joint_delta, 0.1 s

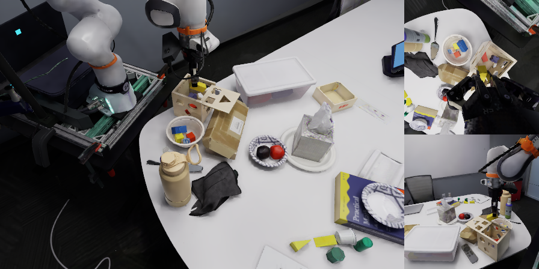R joints 13 -29 1 -164 3 136 -18, 325 88 216, 0 2 -100, -50 87 2, 25. Camera 662 -571 834, -26 56 -79, 91 42 0

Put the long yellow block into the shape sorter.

R512499541498519498584475
